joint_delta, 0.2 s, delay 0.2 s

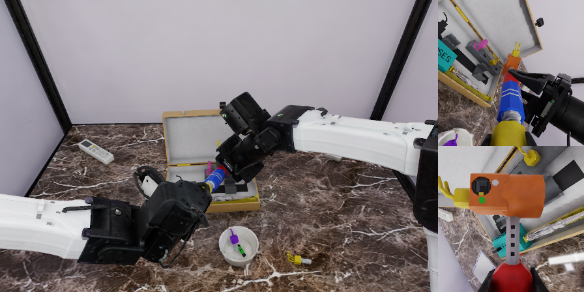R joints 52 115 99 -39 2 86, 350 -10 150, 40 42 -82, -49 -65 -58, 30. L joints -74 89 57 -2 -48 -99, 234 39 197, 86 -33 -39, 24 -41 88, 30. Camera -169 -1 663, 76 0 -65, 0 -100 -1

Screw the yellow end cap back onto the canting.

R500497499502501502488 L498495500505497504489
